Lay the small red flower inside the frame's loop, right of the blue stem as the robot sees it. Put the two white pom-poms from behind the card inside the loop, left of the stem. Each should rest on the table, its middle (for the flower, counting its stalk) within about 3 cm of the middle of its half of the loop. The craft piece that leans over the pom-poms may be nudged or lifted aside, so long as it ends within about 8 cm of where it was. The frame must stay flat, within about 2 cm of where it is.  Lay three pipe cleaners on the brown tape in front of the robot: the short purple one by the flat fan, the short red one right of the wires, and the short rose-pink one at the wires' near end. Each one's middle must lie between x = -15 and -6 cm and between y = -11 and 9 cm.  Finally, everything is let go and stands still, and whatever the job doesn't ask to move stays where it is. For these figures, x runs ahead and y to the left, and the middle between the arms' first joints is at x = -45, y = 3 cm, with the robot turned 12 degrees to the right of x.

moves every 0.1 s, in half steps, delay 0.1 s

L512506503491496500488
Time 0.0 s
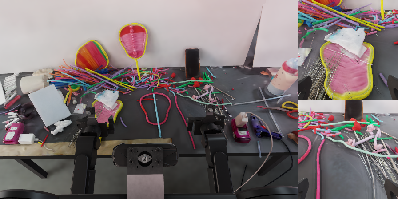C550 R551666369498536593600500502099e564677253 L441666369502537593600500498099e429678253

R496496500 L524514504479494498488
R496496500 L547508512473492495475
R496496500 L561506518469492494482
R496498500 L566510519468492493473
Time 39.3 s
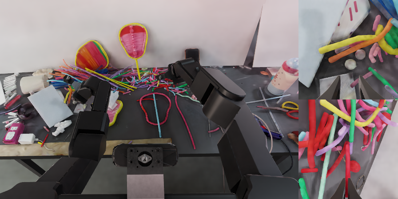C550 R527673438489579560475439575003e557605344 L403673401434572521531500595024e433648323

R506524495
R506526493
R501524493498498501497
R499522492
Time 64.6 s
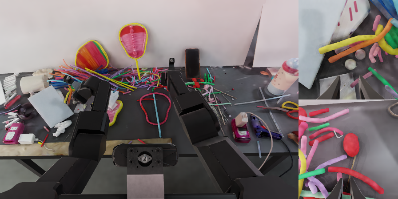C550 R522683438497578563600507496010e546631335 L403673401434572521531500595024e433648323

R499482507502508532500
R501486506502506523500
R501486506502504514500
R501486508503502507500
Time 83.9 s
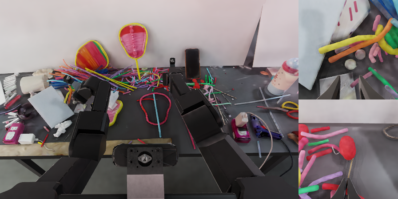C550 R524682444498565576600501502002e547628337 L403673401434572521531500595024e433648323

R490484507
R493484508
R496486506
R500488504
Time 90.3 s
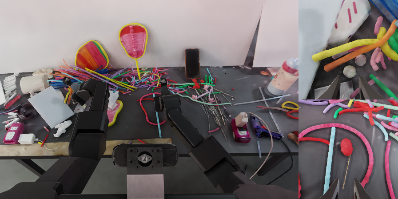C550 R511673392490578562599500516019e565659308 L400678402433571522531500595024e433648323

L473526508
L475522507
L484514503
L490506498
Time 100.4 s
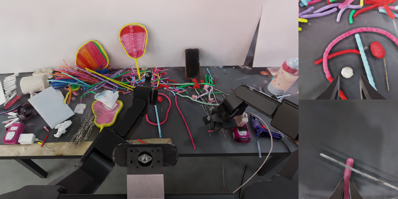C550 R568685359479598494470500595006e615602312 L493672397509583554599501483026e442657315

R517486490e513472490
R523482487
R517478499
R512472503
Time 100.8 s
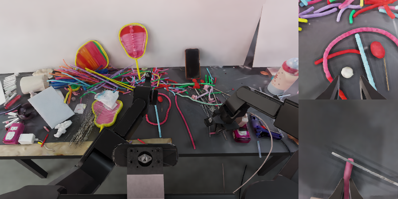C550 R569684357479598492469501595006e616599312 L493672397509583554599501483026e442657315

R510456507
R511444506
R513456509
R512478508e508478494
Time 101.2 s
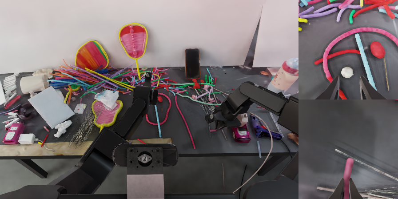C550 R569678357479597493469500595006e617597311 L493672397509583554599501483026e442657315

R512490501
R512488501
R509486505
R509488505
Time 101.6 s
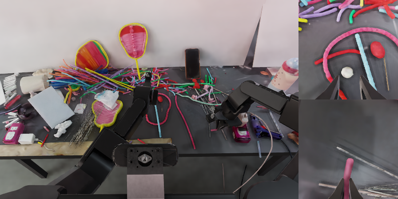C550 R569678356480598492469501595006e617595311 L493672397509583554599501483026e442657315

R508488507
R502492505
R502496504
hold
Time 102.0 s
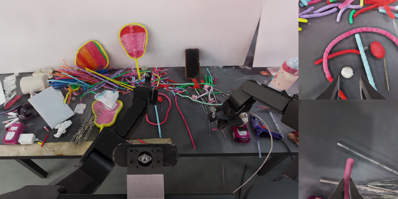C550 R570677357480598493469500595006e618594310 L493672397509583554599501483026e442657315

hold
R479488497500502500495 L475494498500490500500
R457476493500504500495 L450488496500478500500
R416480483501508502495 L412478496502464499500
R386496473498514501495 L390470495502454499500
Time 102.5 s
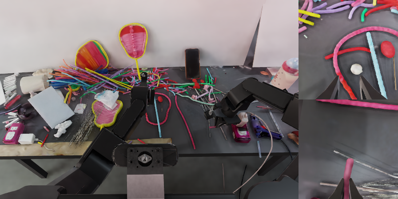C550 R565672357478598496476498597006e617593311 L487671396503584554600501494026e439657314

R364510457494510501495 L377472499504454500500e451498494
R351510458495510504495 L376476504507458501500e448498493
R352510455497510503495 L369482507511462504500
R356514449495510504495 L374488507512464501500
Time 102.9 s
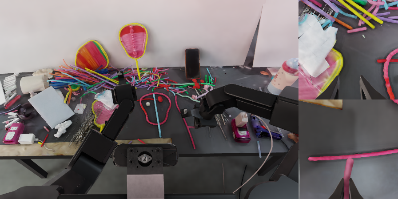C550 R541671355477597502493496600006e611594318 L462667396484582555597501526026e431658312

R366528442492508506495 L371496506511462504500
R378530445491508504495 L370498509509462505500
R411532459493504503495e447562528 L377504514507464506500
R429534464495496502495e456556520 L380514517505464506500e491500495
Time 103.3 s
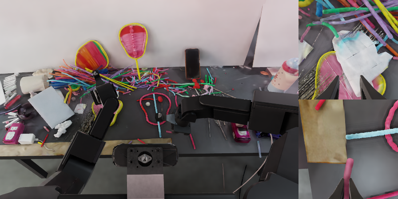C550 R518674349477597503504498600006e601602326 L437665397469577556587499550026e423658309

R445540477 L391520521505464506500e504498505
R448542482 L403526524503464503500
R453544484496500502495 L414532528501466502500
R462548484 L415522536503466501500
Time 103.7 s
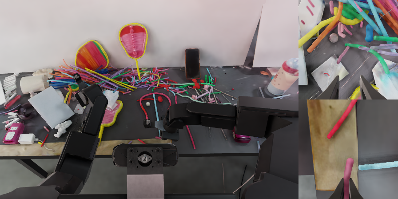C550 R508678346475597503503498600006e594609329 L413670400450572549571501570026e421658309

R477538488497500499515 L442516531502476499500
R489526490497500499515 L469518523499484498500
R497520493497500499512 L497514512498492496500
R499520492 L516508510499498494500
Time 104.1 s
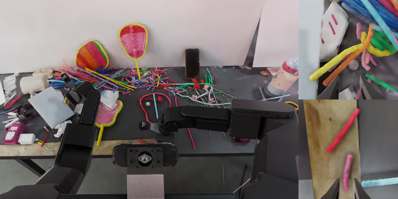C550 R504681346474597503504498600019e591612331 L398673404440569542559502581026e421654313

R503500492 L521496512
R507482492 L523496512502502495500
R507458492 L521496512
R509444496 L521496512
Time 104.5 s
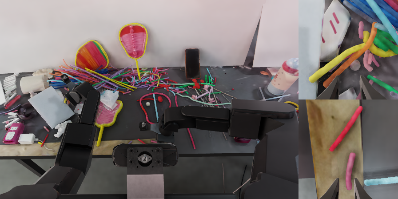C550 R505680344476597500504501600019e591612330 L399674404441569541558502581026e422654313

R503452507 L516496510
R498476505 L507496506
R499494498
R499496498
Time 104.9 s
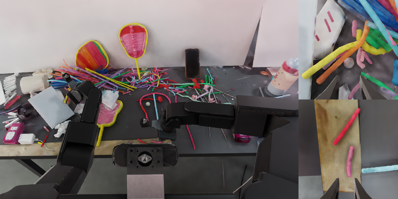C550 R506674344475597501504500600019e593608330 L401673405442570542559500581026e423653314

R499496498
R499496498
R499496498
R500496500
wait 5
L484520509500496500500
L467538519500490500500
L464544517495490498500
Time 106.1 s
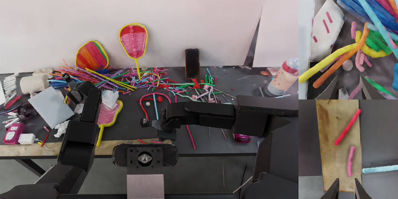C550 R506674344475597501504500600019e593608330 L399675407441569542557499582026e424653315

L471542513495494498500
L473540508
L476540504495498498500
L484528499
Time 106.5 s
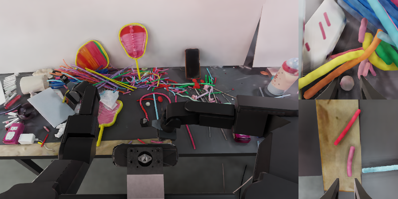C550 R506674344475597501504500600019e593608330 L394680411440569540554498584026e425649319

L488524492494500501500
L490522492495502502491
L491520489494502501491
L490520487494500501488
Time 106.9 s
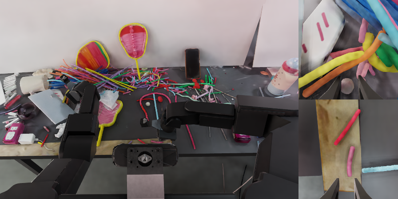C550 R506674344475597501504500600019e593608330 L394681412440569540554498584019e425648320

L487510491496498502492
L487508491496500502486
L487508491499500503491
L488506492
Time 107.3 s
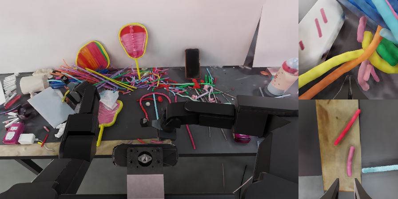C550 R506674344475597501504500600019e593608330 L394682411441570539554499584000e425648320

L492506493
L494508492
L492508493
L492506493
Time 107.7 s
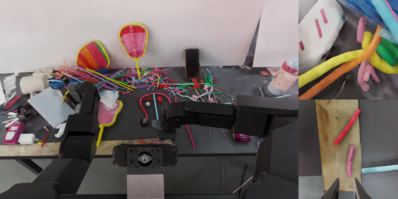C550 R506674344475597501504500600019e593608330 L394682411440570540555499584000e425648320

L493506494
L494504496
L497502497
hold
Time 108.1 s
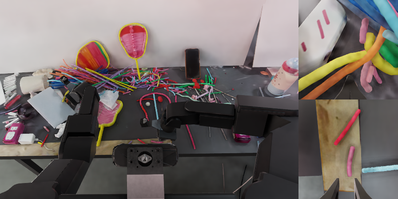C550 R506674344475597501504500600019e593608330 L393682411440569540554499584000e425649320

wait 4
L502496499499500498514
L502490499499500498510
L504484498500500500516
L511482499499502503508
